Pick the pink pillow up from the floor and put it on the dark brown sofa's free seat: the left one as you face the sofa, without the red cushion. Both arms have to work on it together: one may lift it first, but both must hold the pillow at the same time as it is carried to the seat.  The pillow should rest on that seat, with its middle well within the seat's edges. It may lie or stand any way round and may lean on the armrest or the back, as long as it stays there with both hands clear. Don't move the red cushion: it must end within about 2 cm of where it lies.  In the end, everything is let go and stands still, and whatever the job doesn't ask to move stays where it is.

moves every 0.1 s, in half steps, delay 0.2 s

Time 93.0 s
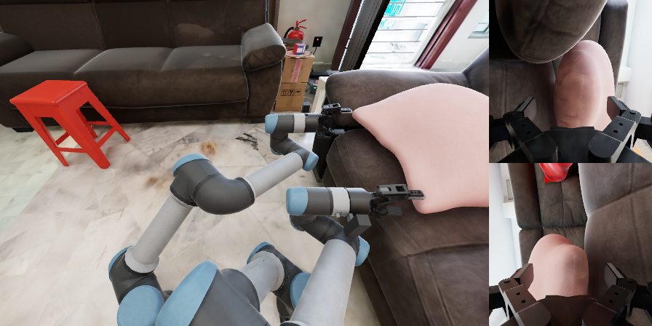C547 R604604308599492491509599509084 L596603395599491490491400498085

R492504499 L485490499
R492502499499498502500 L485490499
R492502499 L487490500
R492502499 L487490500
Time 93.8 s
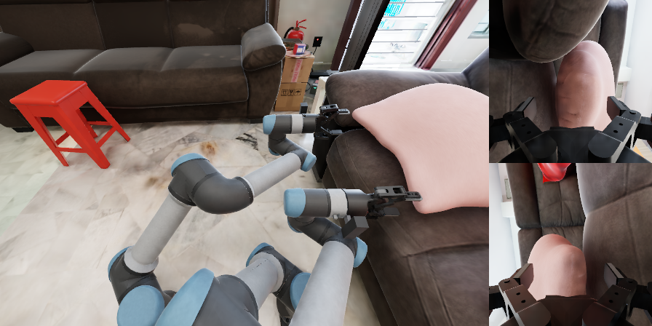C547 R603605307599493492508599509084 L594604395599491490491400498085

R496502499 L490490499
L492488497
L492488497
L494486498
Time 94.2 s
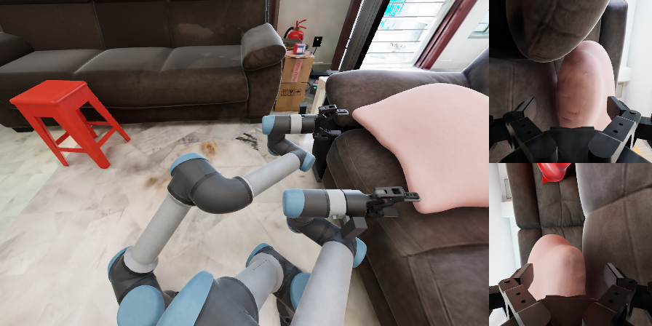C547 R602605307599493492508599509084 L593604395599491490491400498085

L494486498
L494488498
L496490499
L496494499
L498498499
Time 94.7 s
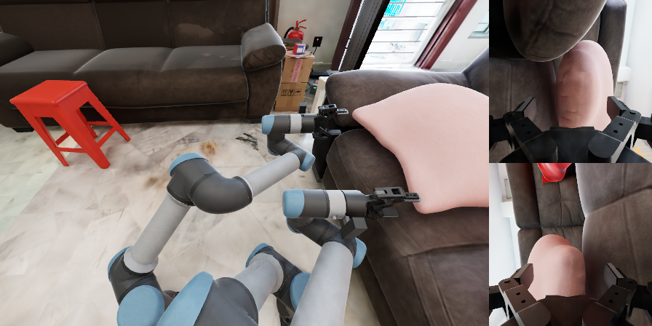C547 R602605307599493492508599509084 L593603395599491490490401498085

L500500500
hold
hold
hold
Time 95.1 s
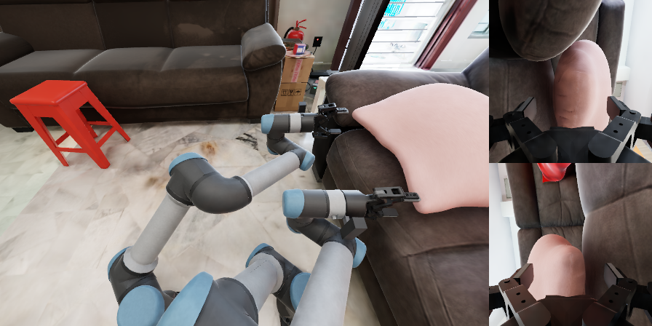C547 R602605307599493492508599509084 L592602395599490490490401497085

hold
hold
hold
hold
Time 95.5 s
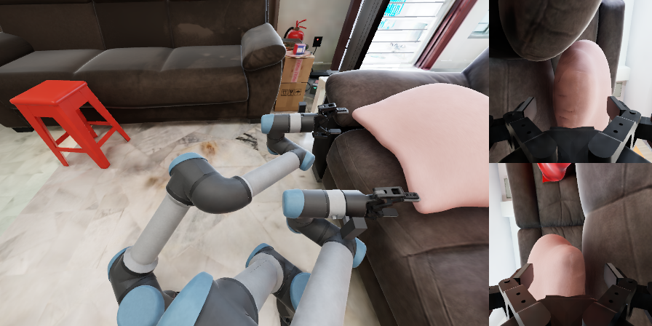C547 R602605307599493492508599509084 L592602395599490490490401498085

hold
hold
hold
hold
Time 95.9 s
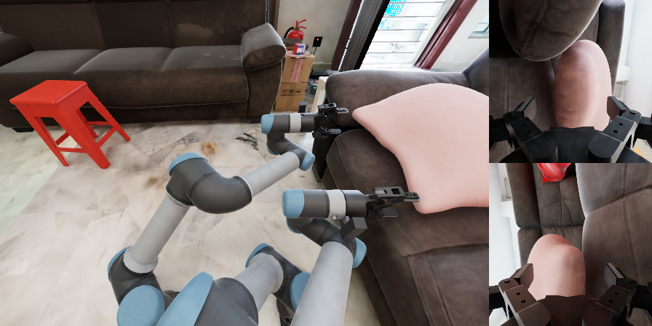C547 R602605307599493492508599509084 L592602395599490490490401498085

hold
hold
hold
hold
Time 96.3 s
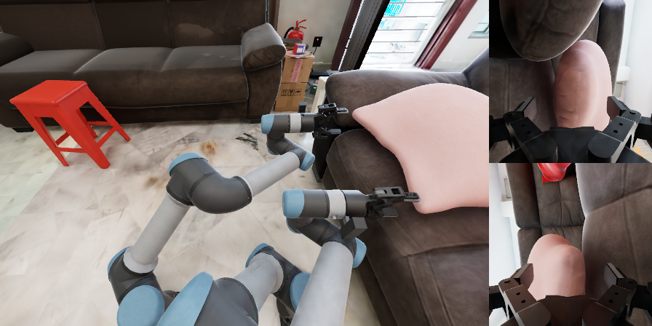C547 R602605307599493492508599509084 L592602395599490490490401498085

done
